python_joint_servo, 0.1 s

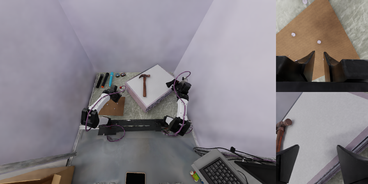R joints -24 62 51 -12 -31 21, 341 -351 252, 93 15 -33, -4 -85 -52, 87. L joints -17 75 52 -48 6 22, 241 224 90, 29 -21 -93, -63 -77 -2, 20. Camera -170 18 977, 51 -3 -86, -2 -100 3
right.servo_j([-0.425, 1.085, 0.895, -0.214, -0.545, 0.365])
right.gripper.move(0.087)
left.servo_j([-0.295, 1.316, 0.913, -0.831, 0.110, 0.376])
left.gripper.move(0.020)

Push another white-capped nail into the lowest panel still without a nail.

left.servo_j([-0.318, 1.386, 0.851, -0.969, -0.003, 0.321])
left.gripper.move(0.019)
